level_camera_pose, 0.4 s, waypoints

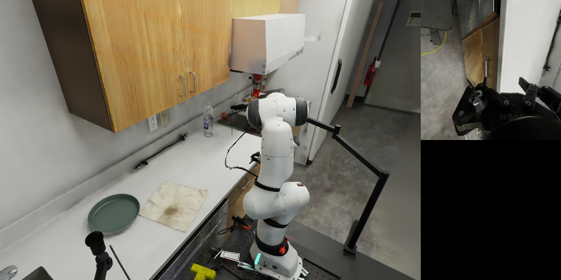R 273 895 1163, -49 80 34, -67 -60 44, 86. Camera 1145, 0 51 86, 100 0 0
R568724541451580534433440544086

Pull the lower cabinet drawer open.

R574745544437564544448423537052
